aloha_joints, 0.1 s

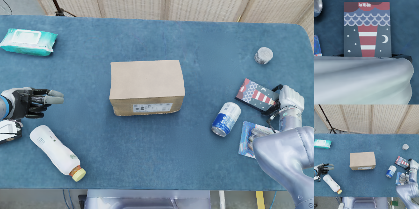R joints 71 -106 -65 -56 21 42 40, 483 -435 11, 23 40 -89, 87 -50 0, 94, tips -15 79 127, -23 161 130, -26 82 77, -42 82 68, -57 81 56. L joints -47 -46 -14 -102 117 -10 -146, 398 263 178, 34 -92 -21, 55 37 -75, 54, tips 8 90 120, 24 136 140, 34 77 102, 40 80 69, 56 80 59. Camera 148 7 758, 38 -3 -92, 2 -100 4
[-0.819, -0.799, -0.253, -1.774, 2.043, -0.174, -2.557, 0.51, 0.008, 0.090, 0.120, 0.024, 0.136, 0.140, 0.034, 0.077, 0.102, 0.040, 0.080, 0.069, 0.056, 0.080, 0.059, 1.240, -1.858, -1.135, -0.970, 0.362, 0.733, 0.701, 0.93, -0.015, 0.079, 0.127, -0.023, 0.161, 0.130, -0.026, 0.082, 0.077, -0.042, 0.082, 0.068, -0.057, 0.081, 0.056]

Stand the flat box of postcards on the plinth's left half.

[-0.819, -0.799, -0.253, -1.774, 2.043, -0.174, -2.557, 0.56, 0.008, 0.090, 0.120, 0.024, 0.136, 0.140, 0.034, 0.077, 0.102, 0.040, 0.080, 0.069, 0.056, 0.080, 0.059, 1.274, -1.833, -1.132, -1.035, 0.338, 0.751, 0.728, 0.49, -0.015, 0.080, 0.127, -0.023, 0.161, 0.130, -0.026, 0.082, 0.077, -0.042, 0.082, 0.068, -0.057, 0.081, 0.056]
